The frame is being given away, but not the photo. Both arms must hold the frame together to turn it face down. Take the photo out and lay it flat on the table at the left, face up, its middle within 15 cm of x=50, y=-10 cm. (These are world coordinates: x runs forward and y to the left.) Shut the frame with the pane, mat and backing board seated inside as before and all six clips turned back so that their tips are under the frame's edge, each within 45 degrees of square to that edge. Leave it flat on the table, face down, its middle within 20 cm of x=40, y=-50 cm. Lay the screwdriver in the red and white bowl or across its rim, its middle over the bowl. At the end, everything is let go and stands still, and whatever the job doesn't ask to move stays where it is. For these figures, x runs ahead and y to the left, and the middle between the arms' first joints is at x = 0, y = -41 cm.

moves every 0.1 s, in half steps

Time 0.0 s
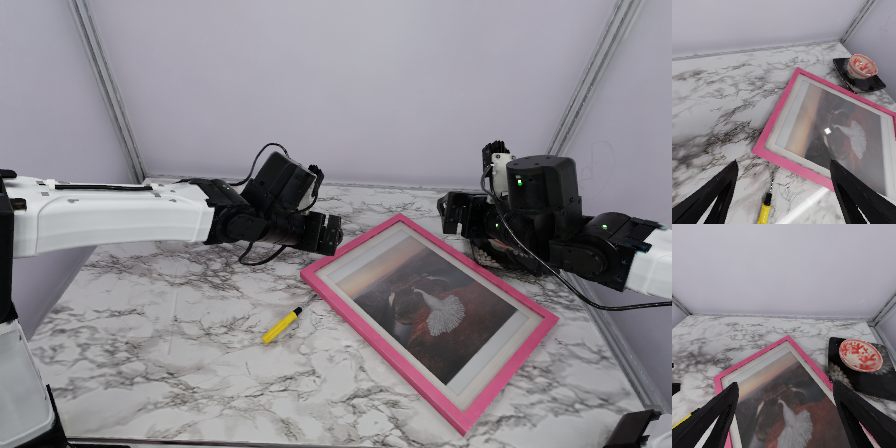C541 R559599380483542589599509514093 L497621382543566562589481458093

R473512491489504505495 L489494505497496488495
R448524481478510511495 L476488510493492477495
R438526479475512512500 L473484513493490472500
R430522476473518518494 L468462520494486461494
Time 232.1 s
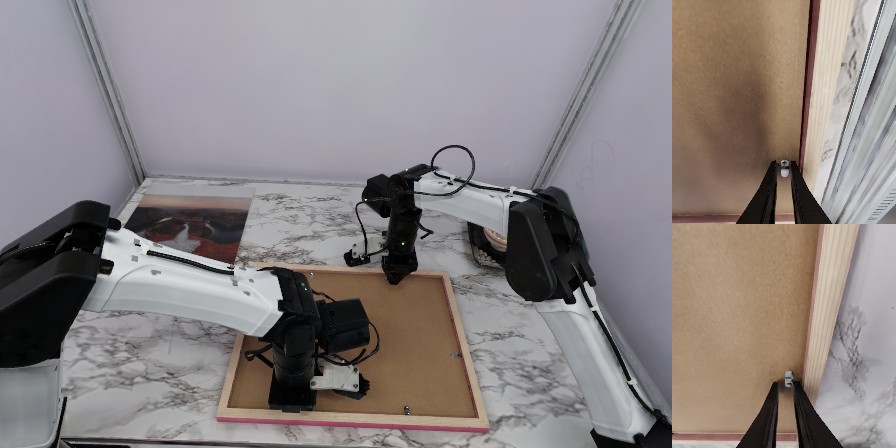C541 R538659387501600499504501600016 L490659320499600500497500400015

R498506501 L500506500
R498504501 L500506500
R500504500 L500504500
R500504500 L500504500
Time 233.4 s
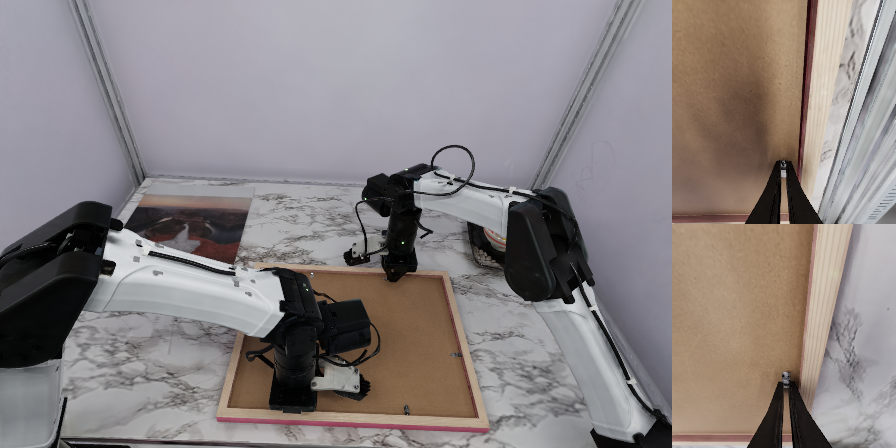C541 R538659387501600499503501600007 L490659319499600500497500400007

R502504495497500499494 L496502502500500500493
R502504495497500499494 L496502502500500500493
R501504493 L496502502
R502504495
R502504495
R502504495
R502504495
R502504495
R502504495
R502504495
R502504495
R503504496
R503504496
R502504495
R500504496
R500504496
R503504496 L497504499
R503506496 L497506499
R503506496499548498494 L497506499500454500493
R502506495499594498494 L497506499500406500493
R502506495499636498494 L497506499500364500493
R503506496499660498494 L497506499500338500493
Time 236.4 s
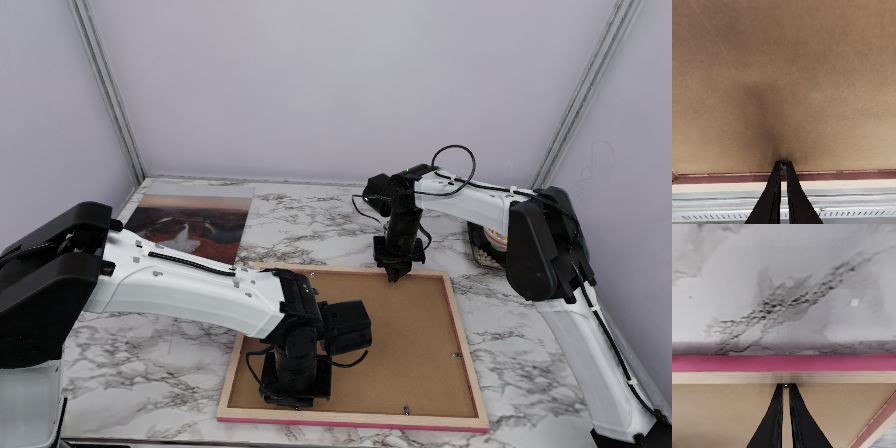C541 R537659387499600498600501496013 L491659319500600499600500498012

R506506499500516496508 L493506504502484504507
R511506499499512494500 L488506503503490505500
R511506499499508494500 L487506502501492506500
R511506499499508494500 L487506502501494506500
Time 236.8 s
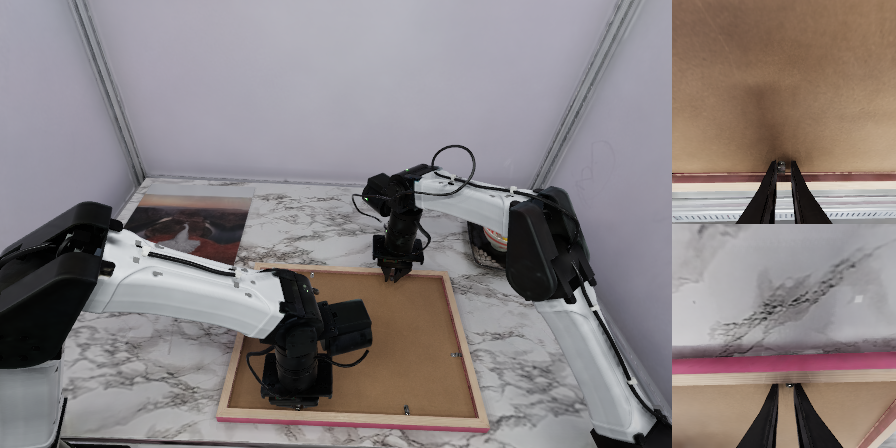C541 R536659387498600498600502492016 L491659319501600499600499501015

R510506497499506494500 L487506502501494506500
R507466501499504494500 L490466503501494506500
R506424504499504494500 L493426504501496506500
R506412504 L495412504502496504500
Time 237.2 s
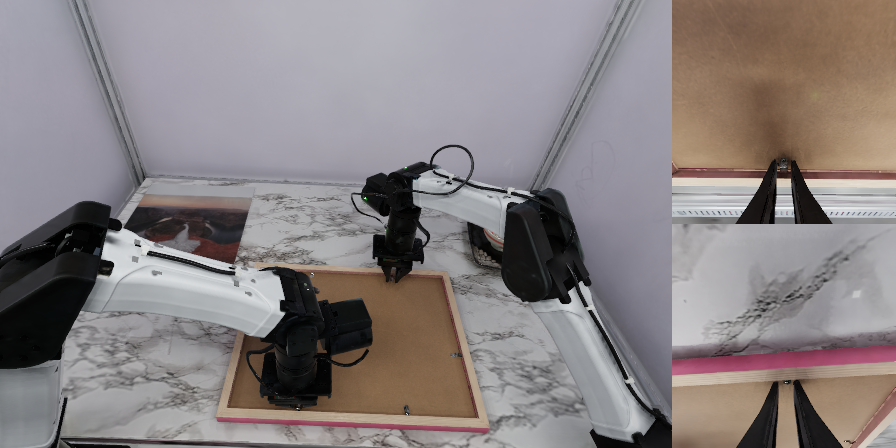C541 R536657387500600496599499490016 L491657319499600499600501501015

R502402508 L501406506
R511394481513498505508 L482398522505496491508
R516392461520498510508 L463384538507494483508
R524380448528498515514 L457364552511494472514
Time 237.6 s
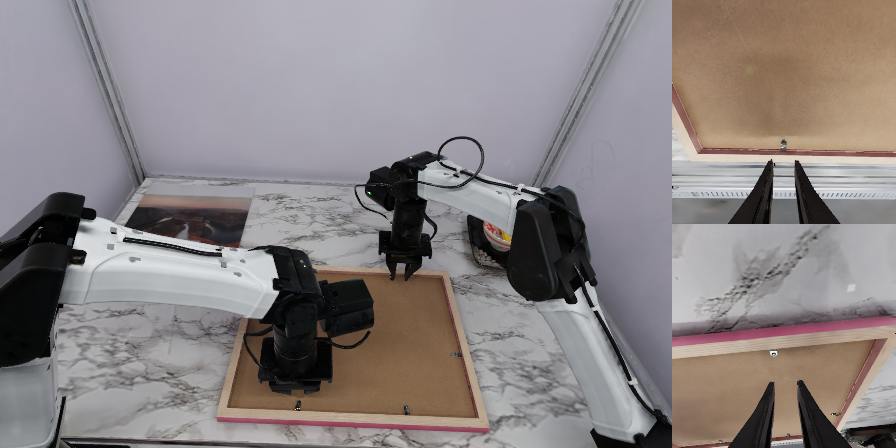C541 R541651380504599490599495489025 L490648322502600500600498504024

R508342467545498529509 L451358560513496467509
R483354502549496532514 L459398538509500478514
R482366500548496530509 L458412532508504480509
R488382493544498525505 L457414530506506479506
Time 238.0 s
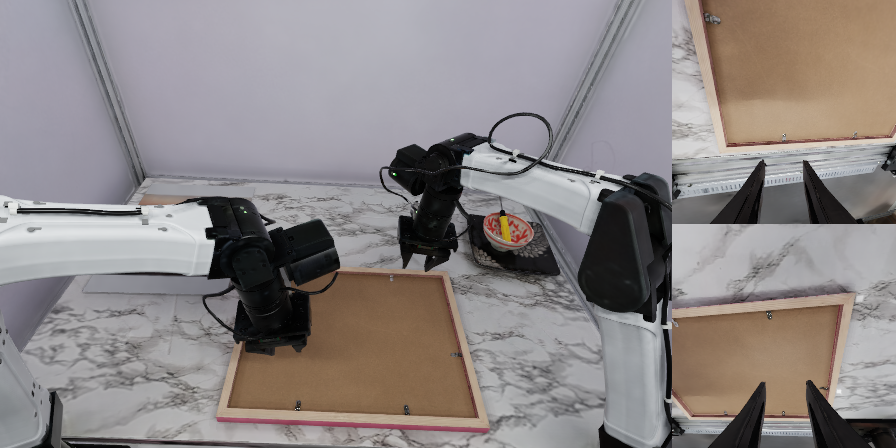C541 R544635374495600504599506489040 L485634329515599506599484506039

R493414490534498519500 L462426523505504482500
R488418503530498516500 L473436513504504485500
R479430521528498515500 L486456498502506490500
R480448523524498513500 L489474492500506496500
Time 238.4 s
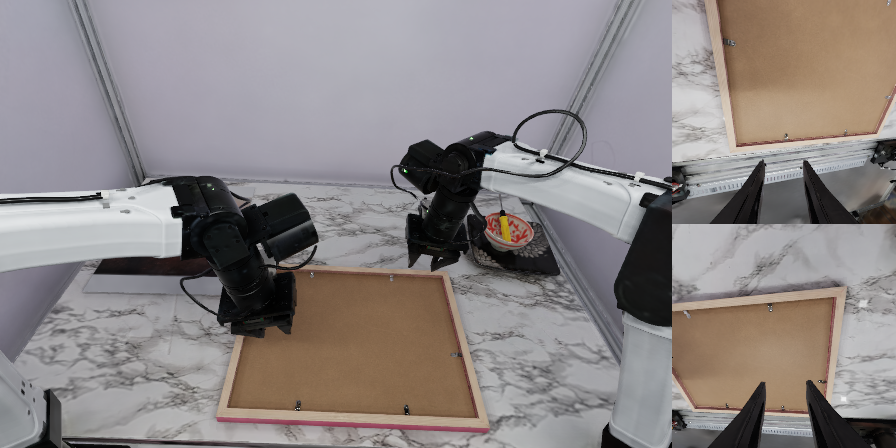C541 R545630371492599509599509489040 L482628332520598507598479505039

R481452520521498512500 L490476494
R483452520520498510500 L490476494
R486454516518498509500 L491476495
R490458512515498508500 L495478498
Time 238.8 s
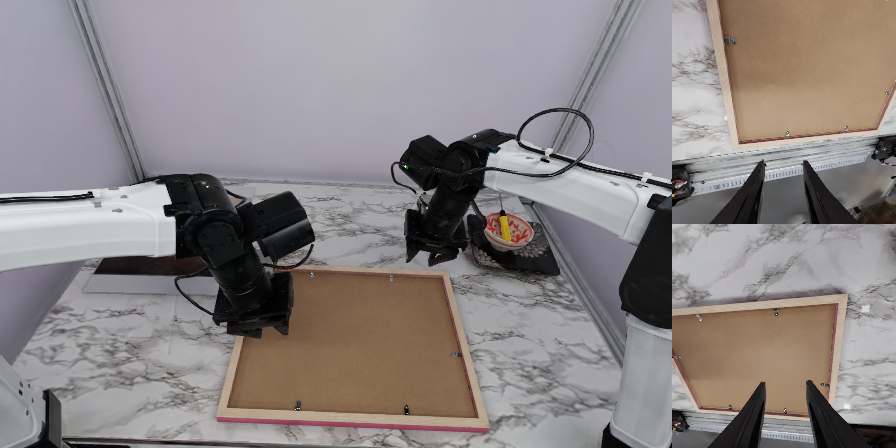C541 R543628373489598514599512490040 L481626331521598507598479503039

R492468511510498506500 L498484501
R494482510506498504500 L501494502
R496494506 L502498504
R498504501 L504498505
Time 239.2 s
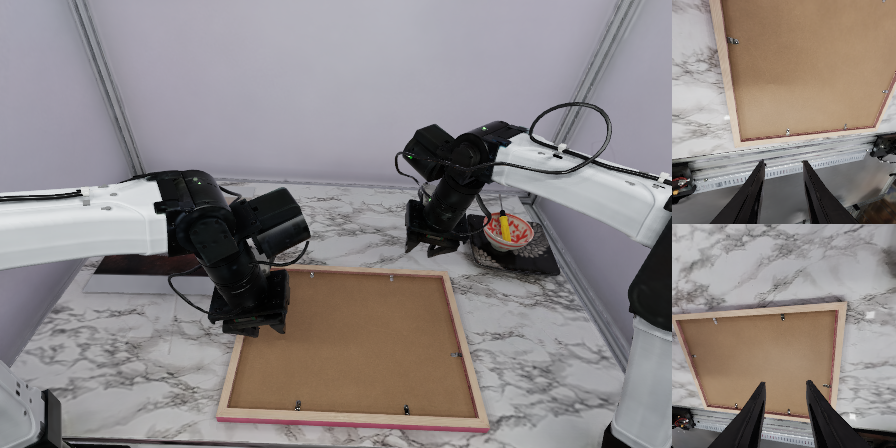C541 R542624374486597519598516491040 L480625331521597507598478503039

R501506497 L504498505
R501506497 L506498504
R501506497 L505498502
R501506497 L506498504
R501506497 L506498504
R501506497 L505498502
R501506497 L504498503
R502506499
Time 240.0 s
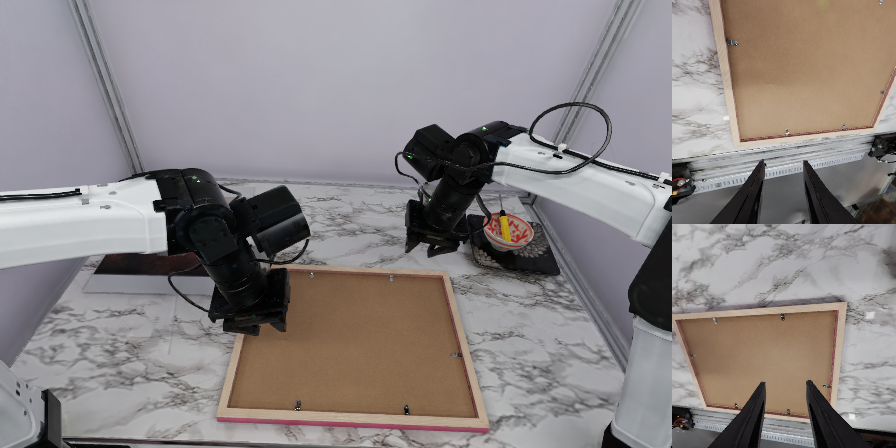C541 R542624374486597519598515491040 L481625331522597507597478503039

R502506499
R499506498
R501506497
R502506499
R502506499
R502506499
R502506499
R502506499
R502504499
R502504499
R499504498
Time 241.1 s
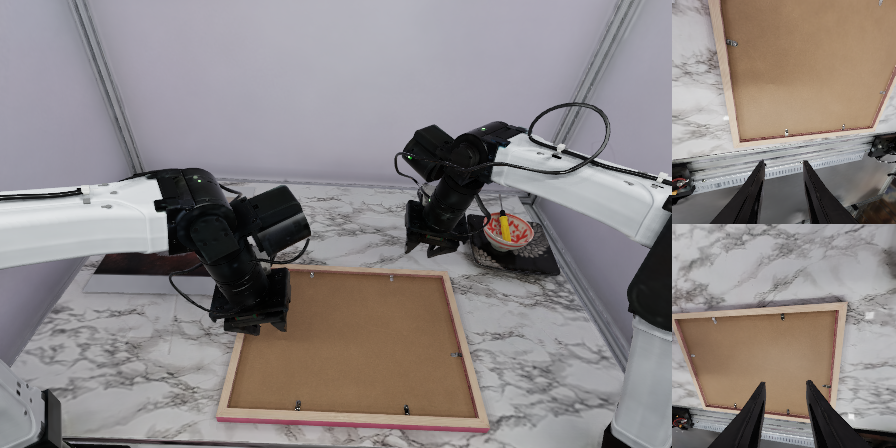C541 R542624374487597518598515492040 L481625331522597507597478503039

R502502499
R501502497
R501500497
hold
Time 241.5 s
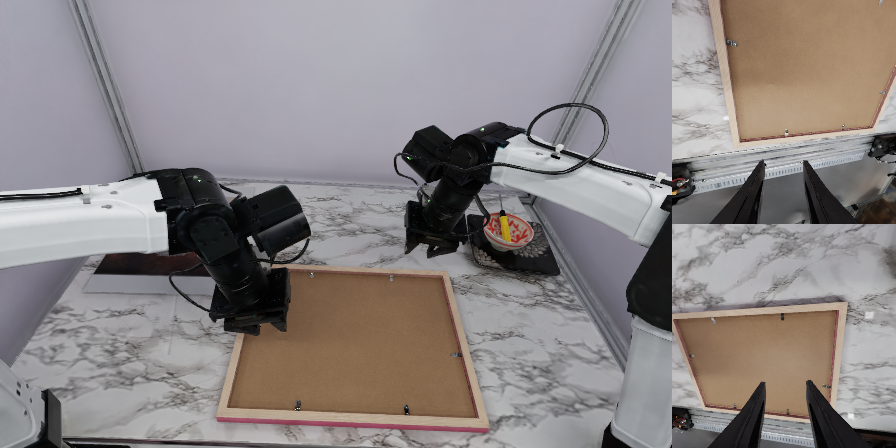C541 R542624374487597518599515492040 L481625331522597507597478503039

hold
hold
hold
hold
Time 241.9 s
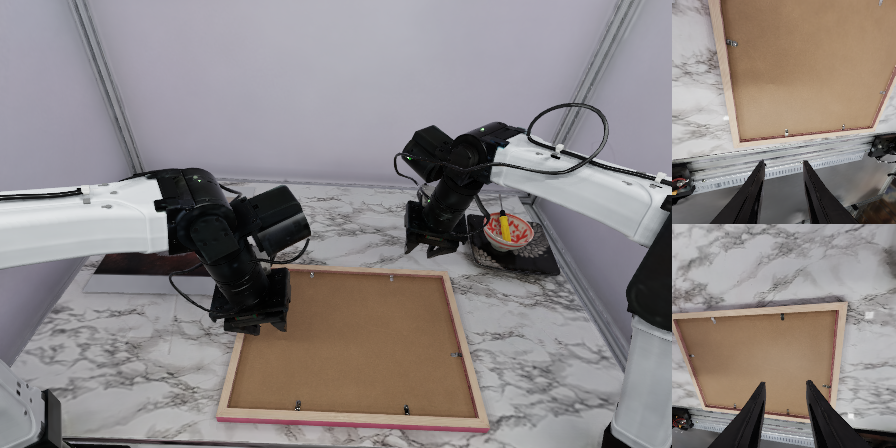C541 R542624374487597518599515492040 L481625331522597507597478503039

hold
hold
hold
hold
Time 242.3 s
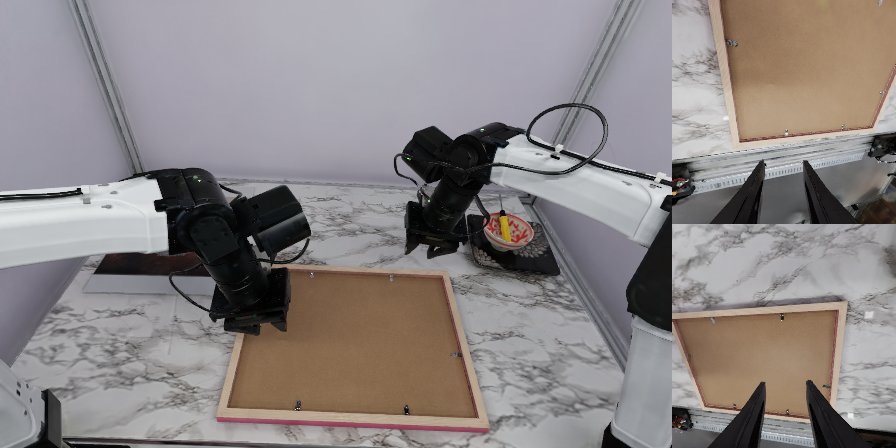C541 R542625374487598518599515492040 L481625332522597507597478503039

done
